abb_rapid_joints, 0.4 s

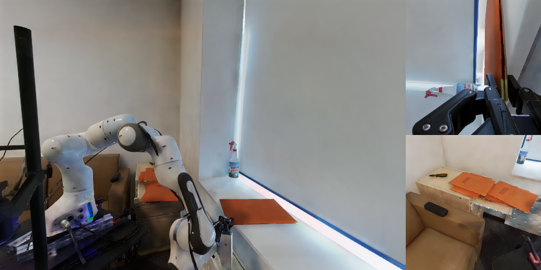R joints -67 67 -13 -94 121 88 111, 371 -604 44, 98 -18 0, 0 0 -100, 17. Camera -348 -858 546, 86 50 -11, 51 -86 3
MoveAbsJ [-66.7,67.1,-12.7,-93.6,121.4,88.4,110.7], vmax, fine, tool0;
g_MoveTo 16.7;

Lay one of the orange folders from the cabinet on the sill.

MoveAbsJ [-66.6,66.8,-12.7,-94.3,121.7,88.6,110.1], vmax, fine, tool0;
g_MoveTo 33.6;
